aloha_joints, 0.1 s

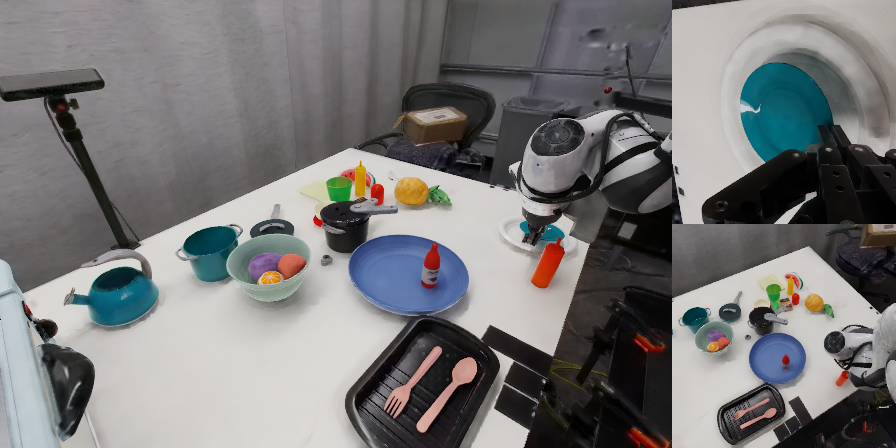R joints 18 15 -40 -148 -71 157 47, 388 -228 43, -1 -55 -83, -1 83 -55, 5. Camera 317 569 496, 56 -63 -53, -76 -65 -2
[0.314, 0.262, -0.697, -2.577, -1.235, 2.738, 0.822, 0.06]

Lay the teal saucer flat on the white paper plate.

[0.317, 0.319, -0.703, -2.554, -1.292, 2.784, 0.900, 0.00]
